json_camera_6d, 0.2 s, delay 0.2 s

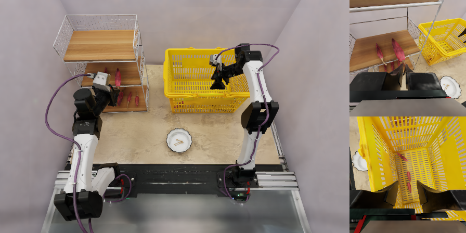R 194 -176 936, -77 17 61, 15 -89 43, 58. L -260 -119 812, 29 -73 61, 95 25 -16, 7. Camera 957, 1 -48 -88
{"right": {"position": [0.194, -0.176, 0.936], "rotation": [-0.618, -0.429, -0.659, 0.154, -0.888, 0.434], "gripper": 0.058}, "left": {"position": [-0.260, -0.119, 0.812], "rotation": [0.040, -0.631, -0.775, 0.955, 0.252, -0.156], "gripper": 0.007}}

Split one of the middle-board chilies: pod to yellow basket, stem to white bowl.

{"right": {"position": [0.175, -0.174, 0.877], "rotation": [-0.526, -0.473, -0.707, 0.186, -0.875, 0.447], "gripper": 0.059}, "left": {"position": [-0.242, -0.083, 0.790], "rotation": [0.085, -0.599, -0.796, 0.895, 0.397, -0.203], "gripper": 0.006}}
